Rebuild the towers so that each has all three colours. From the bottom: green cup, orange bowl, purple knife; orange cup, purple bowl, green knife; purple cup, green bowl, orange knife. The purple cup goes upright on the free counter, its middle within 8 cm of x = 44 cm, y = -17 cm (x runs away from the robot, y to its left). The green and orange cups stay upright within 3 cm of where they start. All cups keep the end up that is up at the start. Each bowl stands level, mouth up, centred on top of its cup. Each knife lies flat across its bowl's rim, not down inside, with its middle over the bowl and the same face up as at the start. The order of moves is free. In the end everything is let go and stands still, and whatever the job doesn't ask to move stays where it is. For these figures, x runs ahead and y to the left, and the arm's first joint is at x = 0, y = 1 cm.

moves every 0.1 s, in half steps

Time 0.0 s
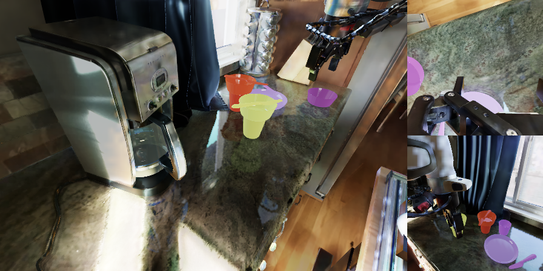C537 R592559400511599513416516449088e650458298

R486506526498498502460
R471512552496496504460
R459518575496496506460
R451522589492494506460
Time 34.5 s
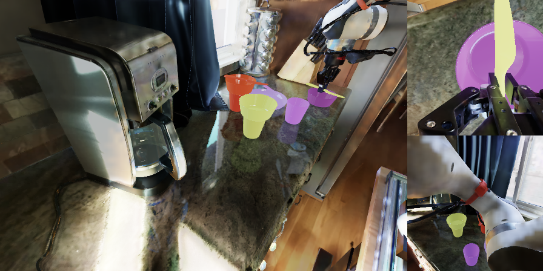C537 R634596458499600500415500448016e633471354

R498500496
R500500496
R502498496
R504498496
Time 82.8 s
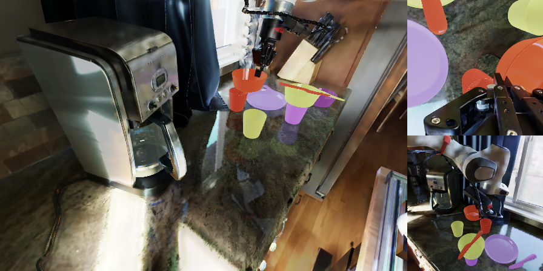C537 R551568425483597483429476434003e621465339

R515498398
R515502398
R515504404
R513514414
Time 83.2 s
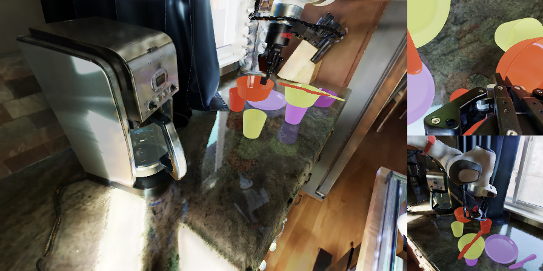C537 R553570412484597483429477434003e625461330

R509520430500502502498
R505524442
R499522454
R496516464
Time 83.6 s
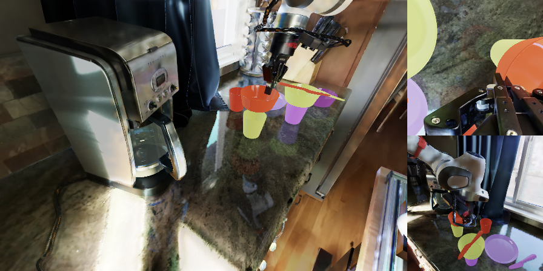C537 R556575404485597483429478433003e627459326

R492506474
R490504482
R488502490
R486504492
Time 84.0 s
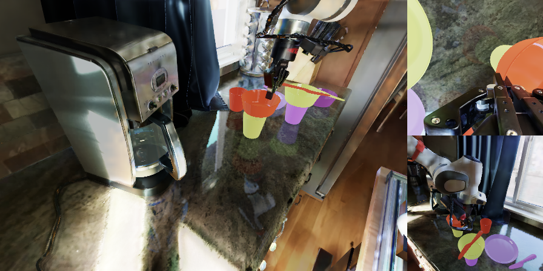C537 R557577402485597483429478433003e628459325

R484506494
R482508494
R482508496
R482504498
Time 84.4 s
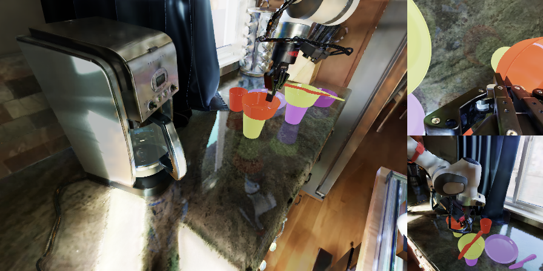C537 R557579401485598484428478434003e628459325

R482500500
R480498500
R480498500
R482498502
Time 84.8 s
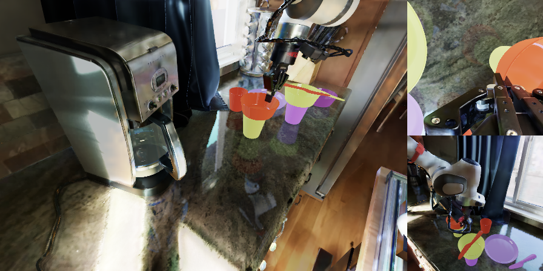C537 R556579401484597484428477434003e628459325

R488498502
R492498504
R496498506
R498498506
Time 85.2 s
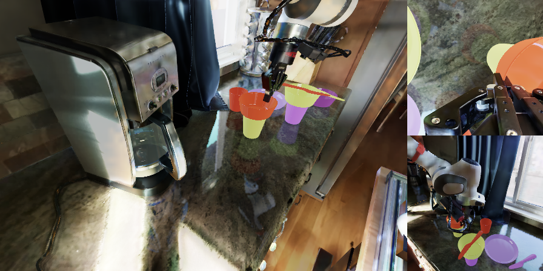C537 R555579401483597483428476435003e627459326

hold
hold
hold
hold
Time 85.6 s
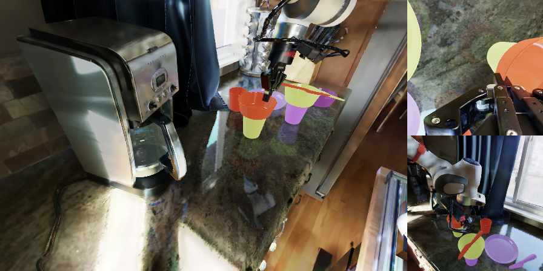C537 R554579401483597483429476434003e627460326

R504500498
R504500498
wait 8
R502502498
R504506498
R504506498500500500524
R504504498500500498524
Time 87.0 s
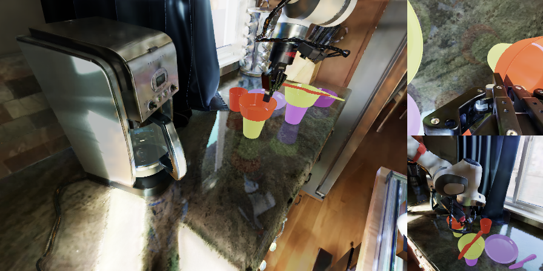C537 R555579401483597483429476434009e627460326

R504504498500500498521
R504504498500500498512
R504504500
R502504500
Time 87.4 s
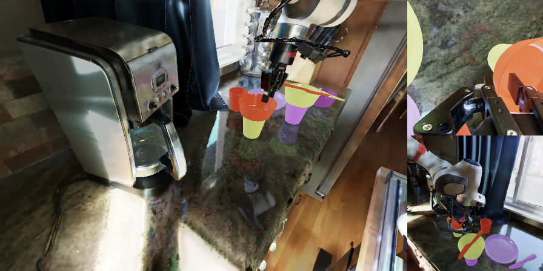C537 R555580401483597483429476434026e627460326

hold
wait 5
R508466508
R514430514
R538404534506504496500
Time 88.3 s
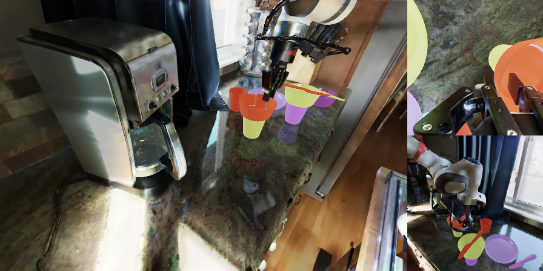C537 R556577402484597483429477433026e628459326

R563390549510506492500
R581410555512508490508
R587434555510508490508
R583458549510508490506
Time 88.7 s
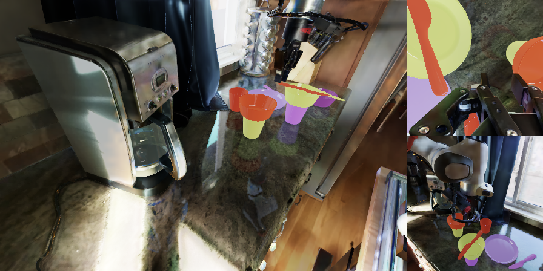C537 R565565410488599489427483433034e632458321

R579476549508508488500
R579486549510508488500
R577488549510508488500
R577492551510508488500
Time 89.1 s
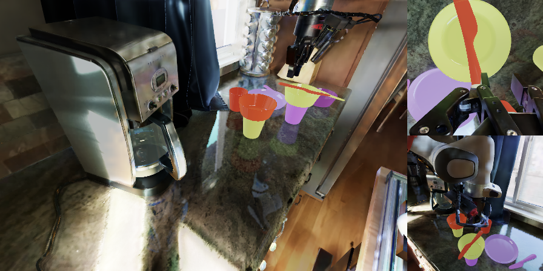C537 R578564417494600494425491435034e634458321

R577494555512508488500
R575496555512508490500
R573504559514508490500
R573510559514510490500
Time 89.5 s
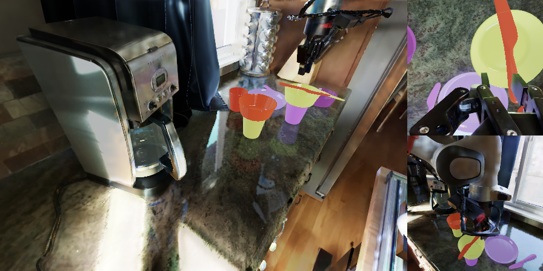C537 R592563425502600499423501437034e635458322

R571516559514508488500
R571526559514508488500
R571532557514508488500
R571536555512508490500
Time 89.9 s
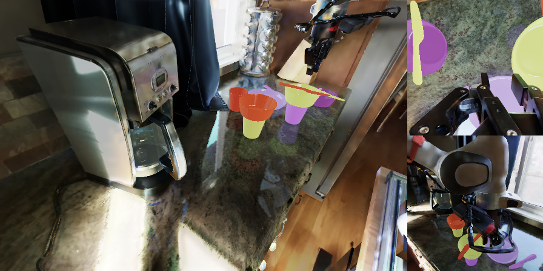C537 R603566433509599505421510439034e635458325

R569544553512508490500
R567548553512508490500
R559550549512508490500
R540540537510506494500
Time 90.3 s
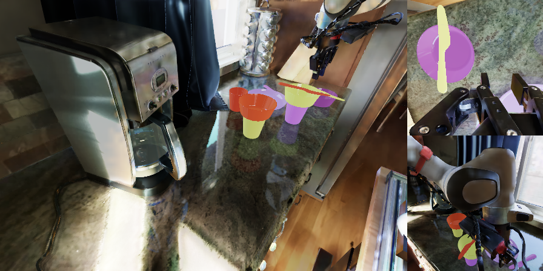C537 R614573440515598509420518442034e634459329

R528540528508504496500
R518538522508504496500
R516536518508504496500
R514534516506504498500
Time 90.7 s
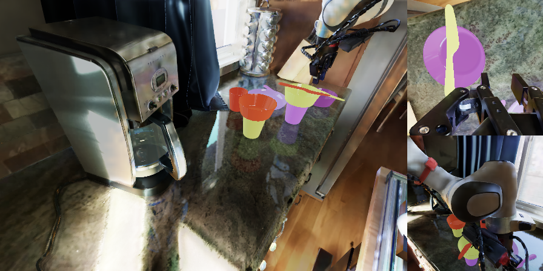C537 R617578443518598511421521443034e633461333

R512530514506504498500
R510524514506504500500
R510522512506504500500
R510520512506504500500
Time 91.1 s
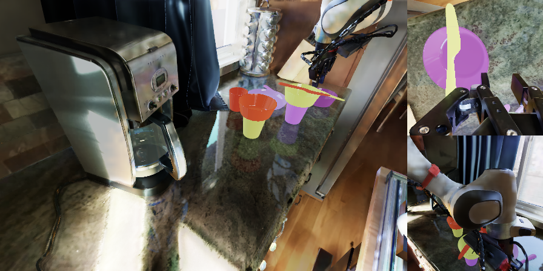C537 R618582444519597512420522444034e632461335

R510520512506504498500
R508518510506504498500
R506512508
R504508508
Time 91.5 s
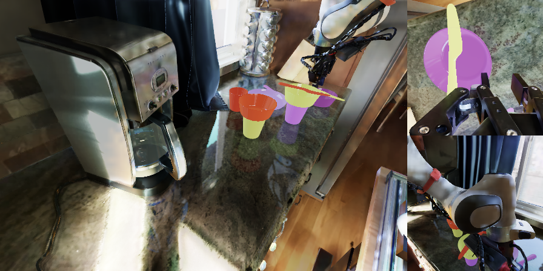C537 R619584444521597512420524444034e632462336

R502502506
R502502506
R502500506
R502500506
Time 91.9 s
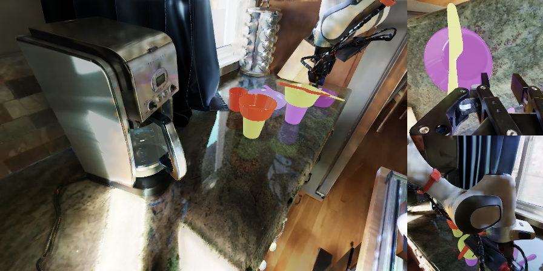C537 R619584445520597513420524445034e632462337

R502502504
hold
hold
hold
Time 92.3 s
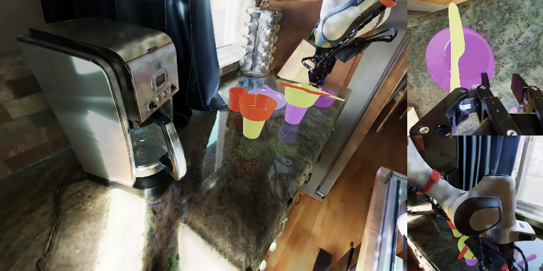C537 R620585445520597514420525446034e632462337

hold
hold
hold
hold
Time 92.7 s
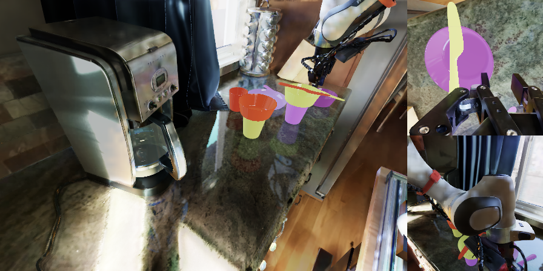C537 R620585445520597514420525446034e632462337

hold
R506528504
R512558508
R516584512
R514576512
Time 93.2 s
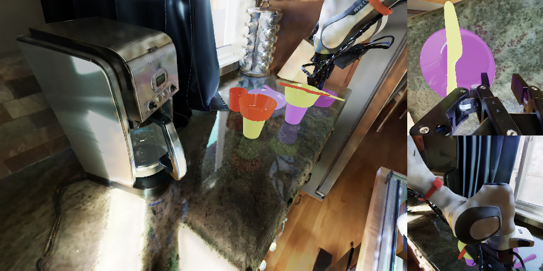C537 R621592445520597514420525446034e631463340

R514570514
R512562514
R510542514
R510526512
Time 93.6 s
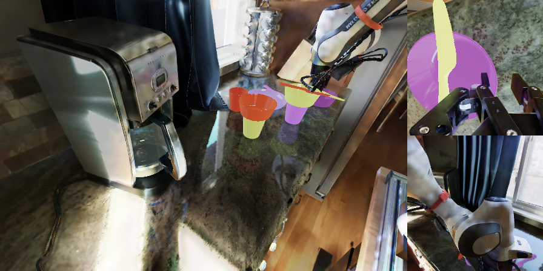C537 R622601446520597514420525446034e629466346

R508512512
R506502512
R504500510
R504500510
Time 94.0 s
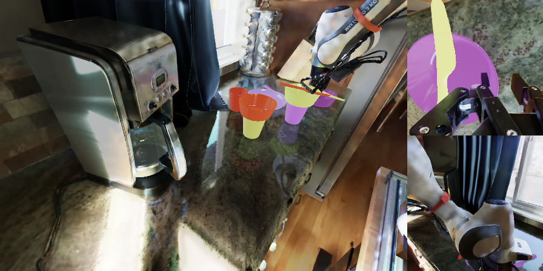C537 R622602446520597514420525446034e629467347

R504500510500500500466
R504500510500500500466
R500502508500498500469
R498502504498498500478
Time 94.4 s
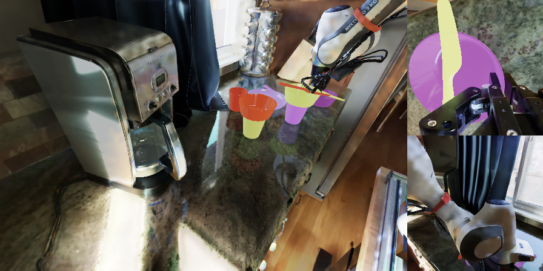C537 R624601447520597514420525446008e629467347

R496502500498498502488
R496502498
R498502498
R498502496
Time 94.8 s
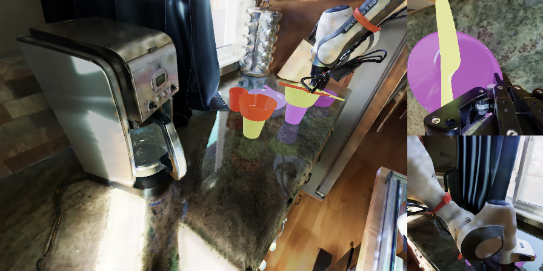C537 R623602448520597514420525446003e629467347

R498502496
R498502496
R498502496
R498502496
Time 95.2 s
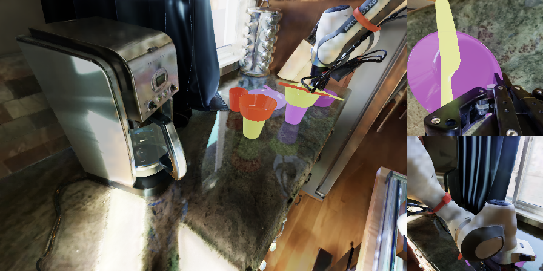C537 R623602448520597514420524445003e629467347

R498502496
R498486496
R498472496
R498436496
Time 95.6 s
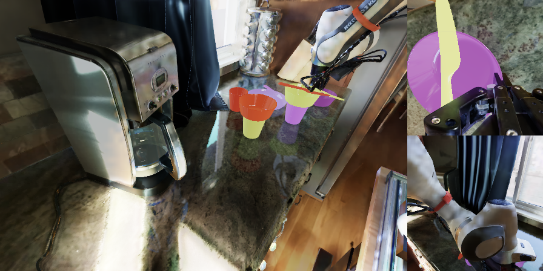C537 R623601448519597514420524445003e629467347

R500404496
R502408496
R504428494
R504458490
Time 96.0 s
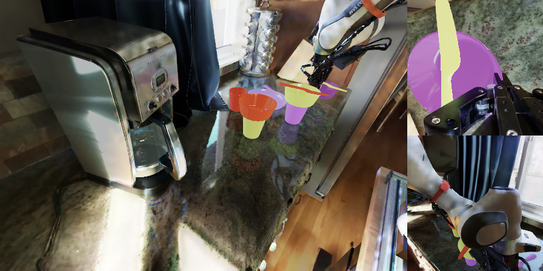C537 R622592449519597514420523445003e631465343

R506478490
R504488490
R504488490
R504488492
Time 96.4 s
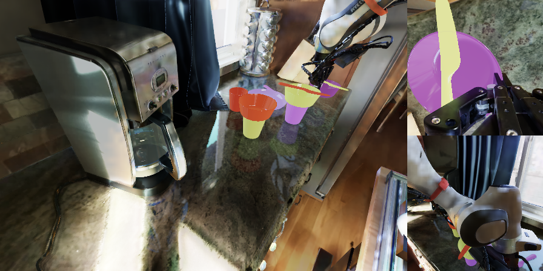C537 R623590448519597513420523445003e631464342

R502490494
R502494496
hold
hold
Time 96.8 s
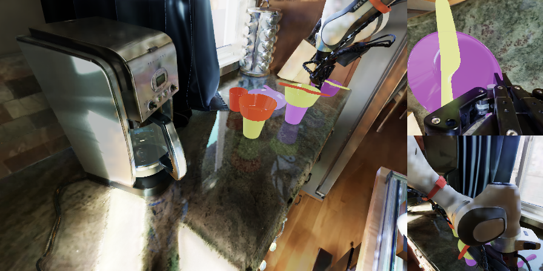C537 R623589447519597513420523445003e632463340

hold
hold
hold
hold
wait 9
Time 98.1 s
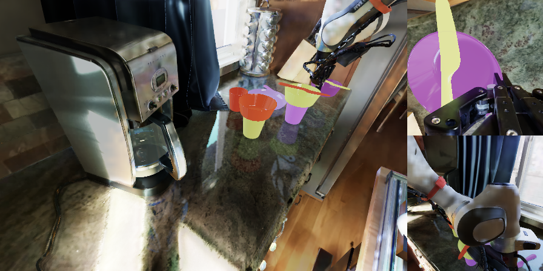C537 R623589447519597514420524445002e631463340

hold
R474484504500496500498
R448468507502492500498
R422458507500486500498
R410456501500484498498
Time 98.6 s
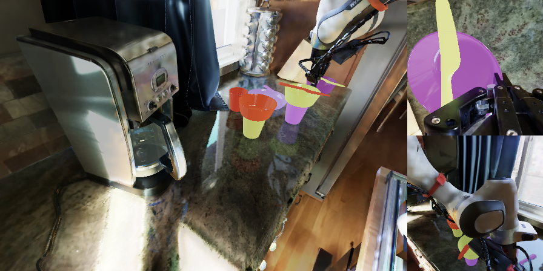C537 R616586449519597516422524442002e630463340

R404456495498484498498
R434466493498488498498
R436468491498488500498
R434470489498486500498
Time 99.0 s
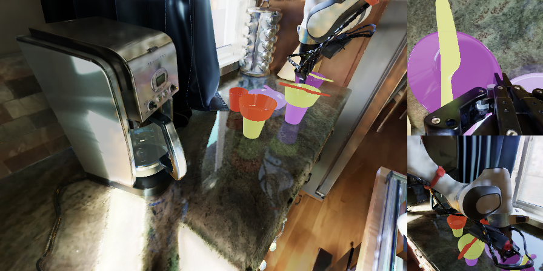C537 R604582449518597517427525436002e628463339

R420468487498484500498
R436472487498486500498
R432472485498484498498
R430472483496484498498
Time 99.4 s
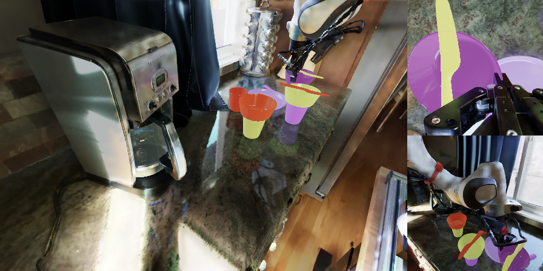C537 R593579448516597519432525432002e626463338

R420470481496480498498
R438476483496484498498
R434478481496482500498
R430480481496480500498
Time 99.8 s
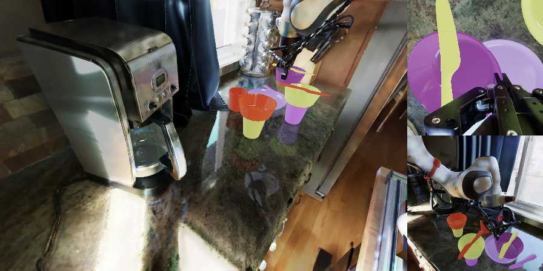C537 R582576445515597520437525427002e624463337

R420480477496476498498
R438484481496482498498
R434486479496480498498
R430486479496478498498
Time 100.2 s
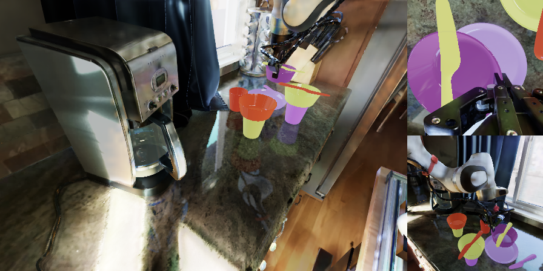C537 R571574442513597522443525422002e623463336

R418486477496476498498
R436490483496482498498
R432490479496482498498
R430492477496480498498
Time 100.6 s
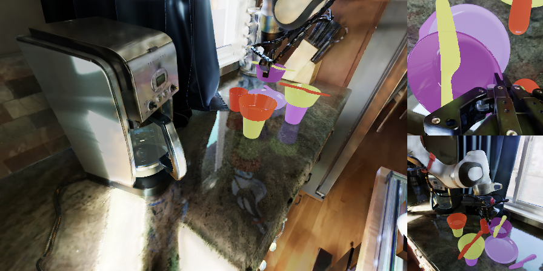C537 R561572439511597523449525418002e621464336

R420492471498476498498
R438494477498480498498
R434496473496482498498
R432498469496482496498
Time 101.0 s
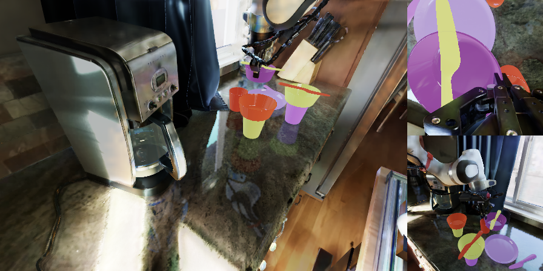C537 R550571435509597524456526414002e618464336

R422498465496480496498
R438498473496482498498
R442508473496484498498
R452516475496486498498
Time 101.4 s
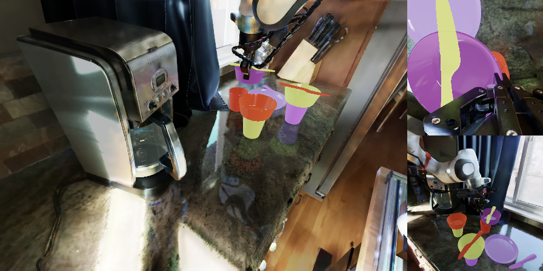C537 R541571430508597524462525411002e616465336

R456520475496486498498
R456522477498488498498
R460518481498488498498
R468512486498492500498
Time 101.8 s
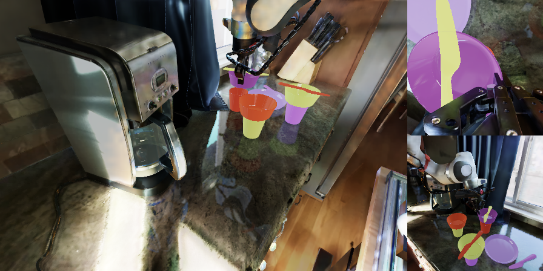C537 R535574426508597524467525409002e613466337

R476514494
R484516500
R490520502
R490522502
